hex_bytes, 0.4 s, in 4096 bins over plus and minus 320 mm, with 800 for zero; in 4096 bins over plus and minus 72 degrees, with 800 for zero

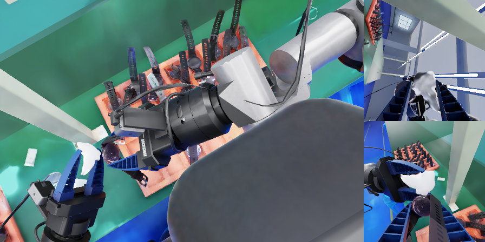R -131 590 74, -83 51 -24, -18 17 97, 45. L -173 571 62, 29 -31 90, -48 -87 -14, 44. Camera 897, 0 97 22, 100 0 0

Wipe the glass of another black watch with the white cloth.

7F780079D800800800FFF800800800800800800FFF
